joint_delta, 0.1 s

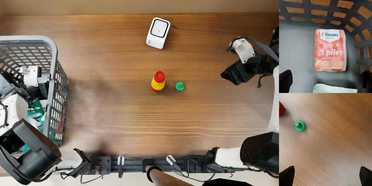R joints -20 92 90 -75 -21 -53, 331 -308 239, 33 26 -91, 60 -80 -1, 83. L joints 41 93 55 -28 27 31, 320 425 105, 57 -10 -81, 1 -99 13, 79. Camera 27 34 908, 31 0 -95, -1 -100 0

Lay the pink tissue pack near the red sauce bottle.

R500500500500500500501 L495512504495495492499
